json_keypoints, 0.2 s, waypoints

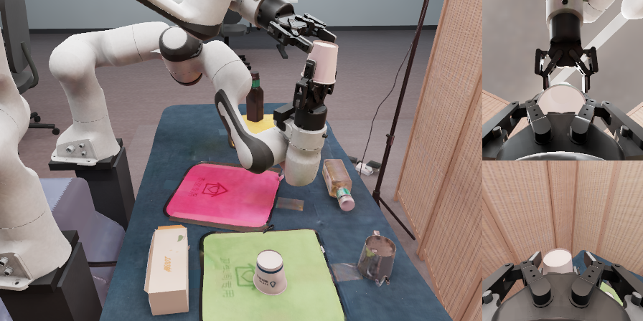R 654 -103 471, 65 -68 -32, -73 -69 -1, 80. L 660 -93 429, 5 -4 100, -71 -71 0, 63. Camera 447 -876 659, 4 85 -52, 100 -5 0
{"right": {"points": [575.4, -20.3, 510.1, 690.1, -68.2, 472.1, 617.6, -136.8, 470.9]}, "left": {"points": [654.3, -88.0, 309.0, 630.5, -122.3, 428.9, 689.1, -63.5, 428.6]}}

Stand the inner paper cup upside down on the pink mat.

{"right": {"points": [598.5, -35.3, 506.6, 713.3, -80.7, 466.1, 642.6, -150.9, 467.1]}, "left": {"points": [654.1, -88.1, 308.9, 630.4, -122.4, 428.8, 688.9, -63.7, 428.5]}}
